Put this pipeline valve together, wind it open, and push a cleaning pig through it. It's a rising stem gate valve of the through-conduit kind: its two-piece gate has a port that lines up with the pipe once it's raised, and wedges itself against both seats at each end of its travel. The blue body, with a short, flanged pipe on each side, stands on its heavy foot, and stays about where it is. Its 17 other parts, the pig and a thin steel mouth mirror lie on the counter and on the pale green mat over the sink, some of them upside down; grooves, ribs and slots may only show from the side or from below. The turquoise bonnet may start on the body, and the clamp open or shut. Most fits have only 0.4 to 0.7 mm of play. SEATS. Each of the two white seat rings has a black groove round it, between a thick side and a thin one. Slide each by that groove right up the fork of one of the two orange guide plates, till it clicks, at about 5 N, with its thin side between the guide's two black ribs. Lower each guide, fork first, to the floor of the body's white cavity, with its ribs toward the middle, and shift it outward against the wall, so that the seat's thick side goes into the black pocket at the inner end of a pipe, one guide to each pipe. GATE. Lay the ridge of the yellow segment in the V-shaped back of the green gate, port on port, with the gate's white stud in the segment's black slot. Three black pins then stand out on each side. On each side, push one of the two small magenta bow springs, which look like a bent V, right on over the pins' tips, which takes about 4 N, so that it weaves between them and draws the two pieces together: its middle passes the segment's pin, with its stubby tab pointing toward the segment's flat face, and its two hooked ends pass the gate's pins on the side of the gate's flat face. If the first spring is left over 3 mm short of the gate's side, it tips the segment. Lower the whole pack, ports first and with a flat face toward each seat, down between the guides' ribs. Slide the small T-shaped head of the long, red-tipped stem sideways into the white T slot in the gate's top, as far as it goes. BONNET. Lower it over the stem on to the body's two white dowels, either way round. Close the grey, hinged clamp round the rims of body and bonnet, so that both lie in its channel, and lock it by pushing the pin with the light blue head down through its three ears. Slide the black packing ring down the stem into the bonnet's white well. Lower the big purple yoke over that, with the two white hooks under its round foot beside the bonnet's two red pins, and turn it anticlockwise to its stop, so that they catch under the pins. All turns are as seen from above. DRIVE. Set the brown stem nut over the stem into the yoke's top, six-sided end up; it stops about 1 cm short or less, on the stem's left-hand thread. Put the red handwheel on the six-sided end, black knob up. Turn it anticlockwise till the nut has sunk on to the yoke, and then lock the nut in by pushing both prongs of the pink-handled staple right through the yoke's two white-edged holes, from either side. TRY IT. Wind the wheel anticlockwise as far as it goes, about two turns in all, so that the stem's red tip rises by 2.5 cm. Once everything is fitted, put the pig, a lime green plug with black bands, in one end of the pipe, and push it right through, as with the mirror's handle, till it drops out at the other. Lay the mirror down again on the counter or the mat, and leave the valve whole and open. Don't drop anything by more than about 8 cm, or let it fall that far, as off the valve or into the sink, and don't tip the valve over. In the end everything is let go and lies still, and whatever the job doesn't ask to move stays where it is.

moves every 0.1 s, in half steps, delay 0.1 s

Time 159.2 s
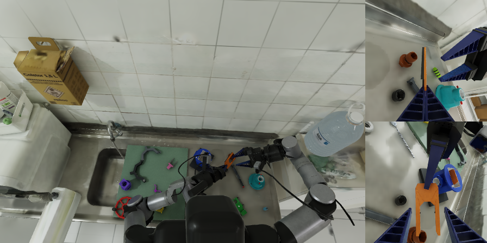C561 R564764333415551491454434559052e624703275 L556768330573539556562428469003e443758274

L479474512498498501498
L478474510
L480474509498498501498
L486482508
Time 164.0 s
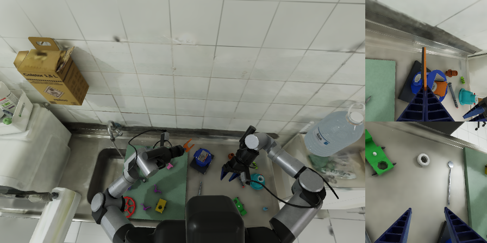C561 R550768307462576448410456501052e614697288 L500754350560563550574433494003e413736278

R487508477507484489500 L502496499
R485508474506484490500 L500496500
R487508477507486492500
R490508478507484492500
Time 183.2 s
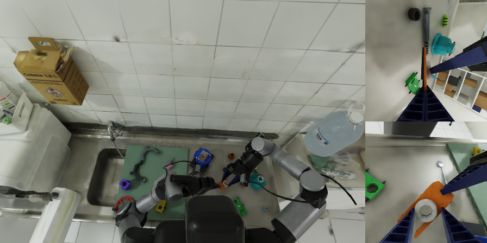C561 R551771305443565449418458538043e616694285 L545769302582555512552417522003e435759268

R518480515
R520476519
R511484512
R502496503
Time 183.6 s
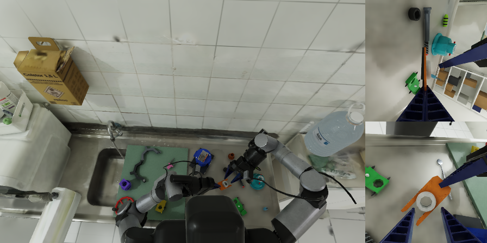C561 R554767308443565449418458538042e616693285 L545769302582555512552417522003e435759268

hold
hold
L489494504495498503498
L479490507490498503498
L476484514490496503498
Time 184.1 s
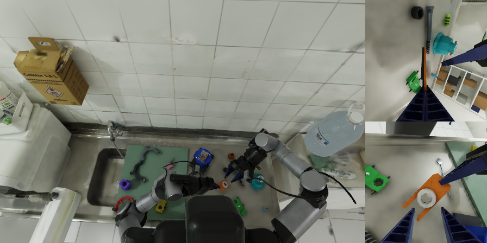C561 R554767308443565449418458538042e616693285 L543768302582557510553419525003e434758269

L476486514489494504498
L476484514490496506498
L483490510495498503498
L484488512495496503498
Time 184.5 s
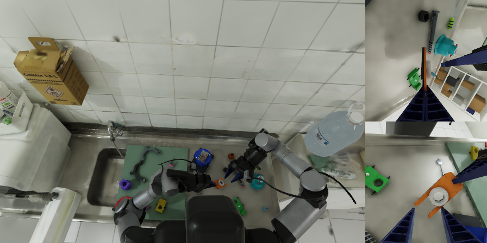C561 R554767308443565449418458538042e616693285 L538765304580560509554423533003e433756273

L480488509489494504498
L476484514488494507498
L475484512488494507498
L477484513491494505498
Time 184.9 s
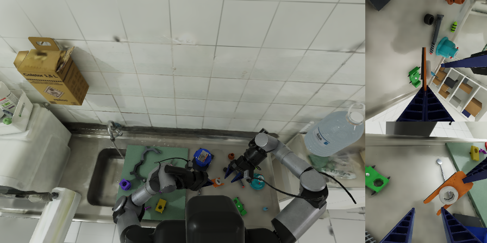C561 R554767308443565449418458538042e616693285 L534763305577563506556429542003e432753276

L477484513490494506498
L478484515488492507498
L478482517490490506498
L476484514488492507498
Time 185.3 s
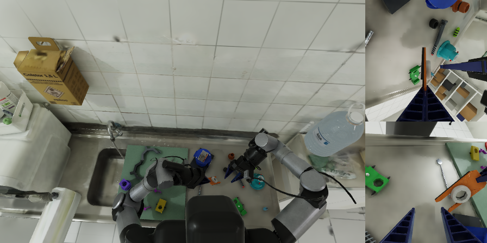C561 R554767308443565449418458538042e616693285 L529760308574567504556435552003e431750279

L482486513491494505498
L483486514492492507498
L480484514489490509498
L479480516489490509498
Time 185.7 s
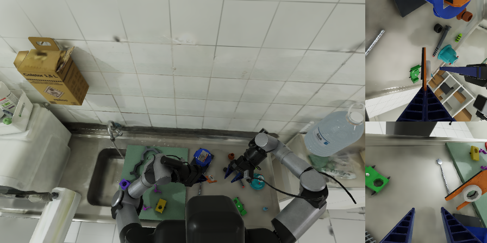C561 R554767308443565449418458538042e616693285 L526757309570571502556443560003e430746283

L478482515489490509498
L485488511493494504498e483472514
L486488512493492504498e479468516
L483488514489488509498
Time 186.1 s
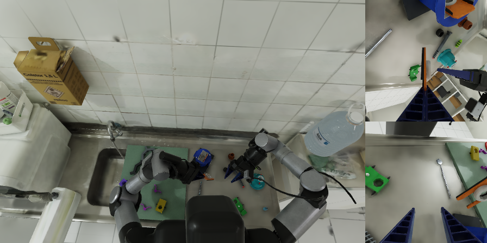C561 R554767308443565449418458538042e616693285 L522754312567574501554450568003e429741286

L481482515490488510498
L483484514492490509498
L482482517491488508498e483456519
L483482519489486509498e480450521
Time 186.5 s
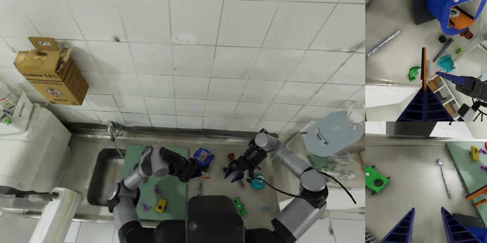C561 R554767308443565449418458538042e616693285 L519751314563578500551460576003e428735290

L481484520490484510498
L487488514493490508498
L487486514493488508498
L485484518490482510498e491450517
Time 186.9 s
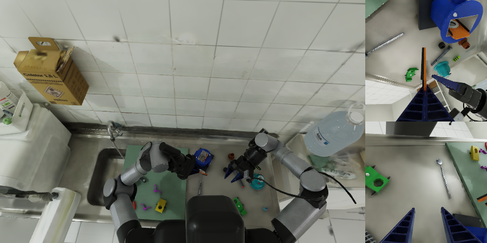C561 R554767308443565449418458538042e616693285 L516748317557582500545469584003e426727293

L485482518488482511498e487444517
L485484522489480513498
L487484521489478513498
L489486518492480509498
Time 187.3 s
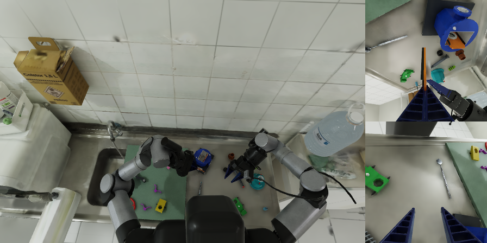C561 R554767308443565449418458538042e616693285 L513745321550587500533480592003e425718296

L490486519492480509498e496452509
L490486522491474512498e497442511
L491488521494480510498
L495488519493480508498
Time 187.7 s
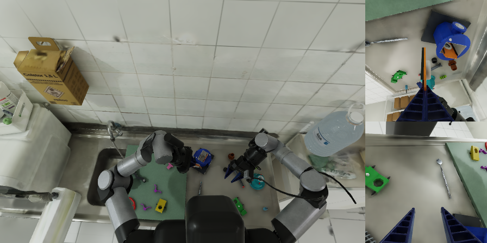C561 R554767308443565449418458538042e616693285 L511743325544590502520488597003e426710299

L493486525491470512498
L499486526493468511498e513450511
L501488525493468511498e512448509
L499492526494466513498
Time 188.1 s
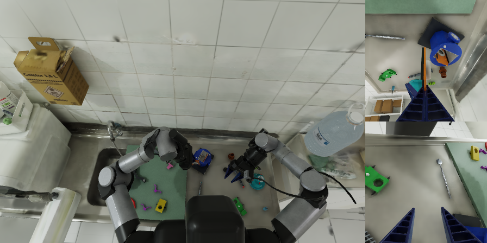C561 R554767308443565449418458538042e616693285 L510740329536593505497496600003e430703301

L505494525494466510498
L510496522496466509498
L510496522496464509498e522464506
L512500521497466506498e522464506
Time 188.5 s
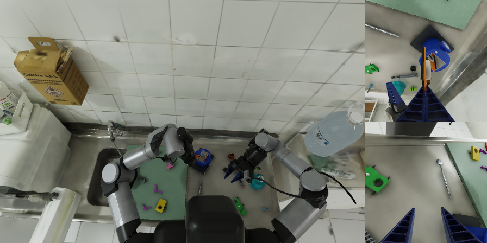C561 R554767308443565449418458538042e616693285 L512740334528596509471500596003e435697303

L511502524499464505498
L515506522499464505498
L520506519500468504498
L511504512500480504498
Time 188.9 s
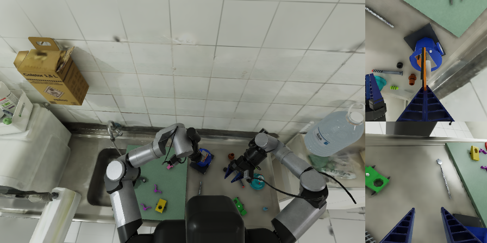C561 R554767308443565449418458538042e616693285 L515741338521597514446500584003e439693304

L510504510499484503498e514480501
L512504514501478502498e514478501
L512504514501478502498
L511504507501488502498
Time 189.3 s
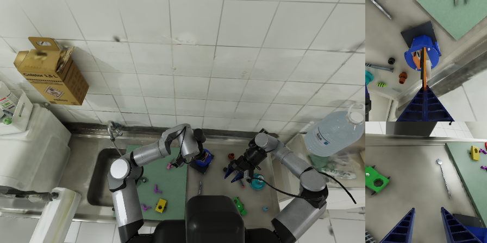C561 R554767308443565449418458538042e616693285 L517742340518597516435499576003e443691304

L510504506502488499498
L511506507502486499498
L510506506501488502498
L510504506501488502498
